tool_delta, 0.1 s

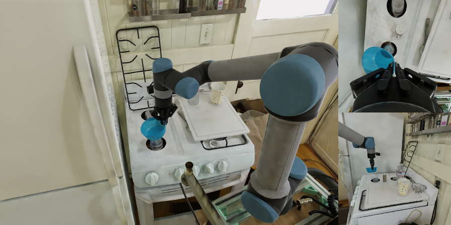R -21 665 767, 1 100 3, 92 -2 40, 5. Camera 831, 0 62 78, 100 0 0

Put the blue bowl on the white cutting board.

R508595488510500499495
